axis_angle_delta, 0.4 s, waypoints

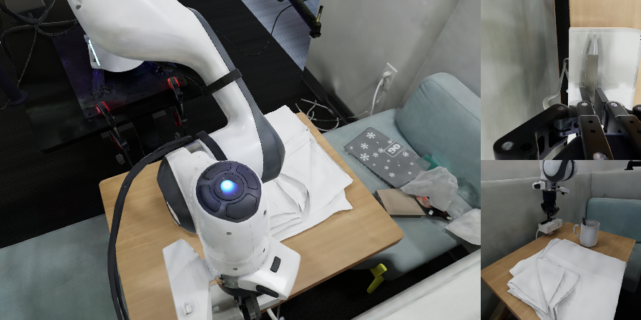R 747 -41 95, 8 0 -100, -98 19 -8, 11. Camera 882 -125 717, -52 32 -79, 52 85 0

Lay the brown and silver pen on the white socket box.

position: 0.1 -0.8 -0.3; rotation: -0.51 0.41 0.76 1.6; gripper: 2.7
